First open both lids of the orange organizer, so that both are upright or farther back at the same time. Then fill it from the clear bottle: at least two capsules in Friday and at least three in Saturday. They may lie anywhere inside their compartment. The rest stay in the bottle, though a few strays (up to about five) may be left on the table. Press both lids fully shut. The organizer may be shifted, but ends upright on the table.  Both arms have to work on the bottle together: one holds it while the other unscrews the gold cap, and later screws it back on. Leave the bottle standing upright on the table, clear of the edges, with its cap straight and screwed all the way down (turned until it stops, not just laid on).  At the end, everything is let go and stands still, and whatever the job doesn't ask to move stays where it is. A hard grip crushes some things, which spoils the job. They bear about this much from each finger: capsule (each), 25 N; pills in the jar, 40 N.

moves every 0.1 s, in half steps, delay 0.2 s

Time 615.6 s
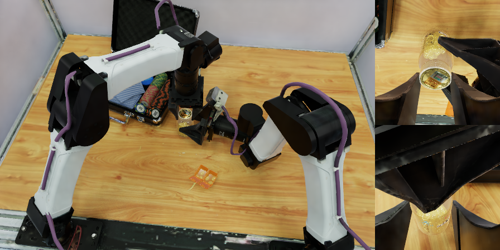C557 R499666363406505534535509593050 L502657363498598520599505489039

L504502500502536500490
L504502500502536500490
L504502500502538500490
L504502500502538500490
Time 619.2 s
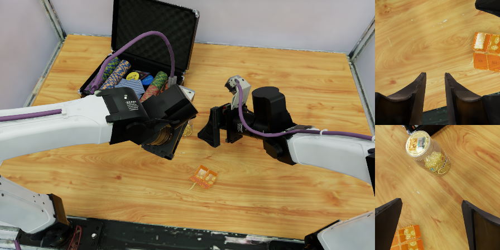C557 R517657351433554550574545551081 L491649326521582553588507454025

R524486470444538483500 L571506460538504469500
R521484468446538482500 L577506462537502467500
R521486468446538482500 L577510462535502467500
R519498466446538482500 L575518460536502469500
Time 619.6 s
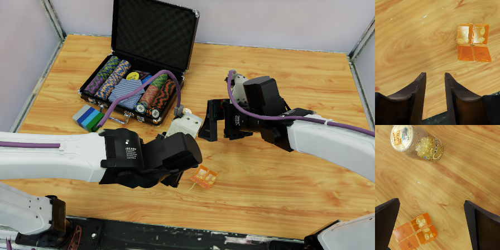C557 R520656349445570546583548528085 L498654317531572563585508449025

R517512466444538481500 L573518458534502471500
R515514469455530486500 L560502473526500474500
R513514469457530486500 L545484490518496474500
R512512471456532484500 L531474506510494477500
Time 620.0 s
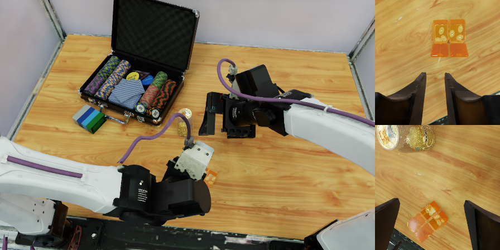C557 R520657346455581537588546508085 L504661310537562569583511445025

R506510473453534484500 L521474506508496481500
R504512474448536482500 L514480505505498488500
R507516467446536480500 L512482503505498490500
R509514463446538480500 L510484501503498492500
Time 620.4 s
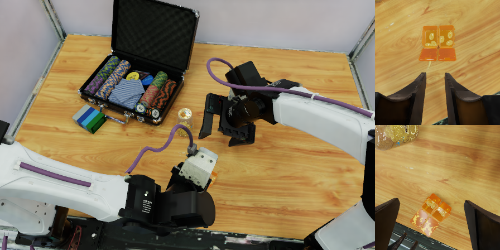C557 R521661344465591524591539485085 L507660311539557572585508448025

R509512461446538478500 L508486499503500492500
R511510459446538478500 L506490498
R509508461448536478500 L504492496
R511506461452532480500 L502494496
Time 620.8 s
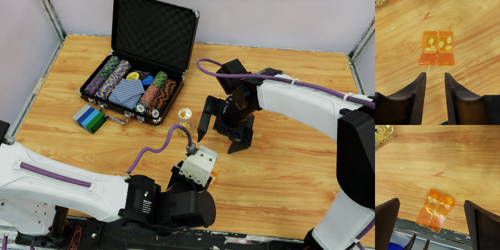C557 R520664342474596509590528466085 L508659311540555573586506449025

R511500461456528482500
R511496463458528483500
R507494465459528485500
R507494465459528485500
